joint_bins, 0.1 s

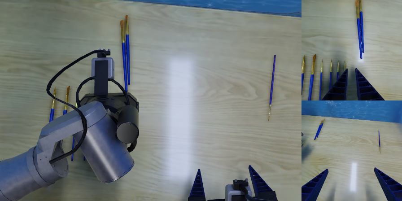R joints 48 -22 14 -143 -7 30 -88, 243 -217 123, 81 13 -57, 17 -98 1, 103. L joints -36 13 -46 -99 5 96 25, 384 40 64, 44 6 -89, 13 -99 0, 18. Camera 244 -62 971, 15 2 -99, 10 -99 0

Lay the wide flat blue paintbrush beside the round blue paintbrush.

128 128 128 128 128 128 128 255 124 123 128 138 128 125 127 44
